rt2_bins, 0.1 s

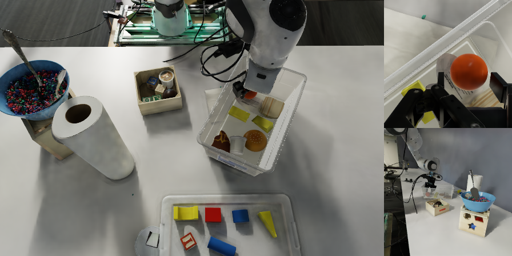R 449 280 47, -22 2 -98, -45 89 12, 63. Camera 918 110 670, -48 -2 -88, -1 100 -1

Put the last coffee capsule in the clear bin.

0 128 126 142 128 128 123 70
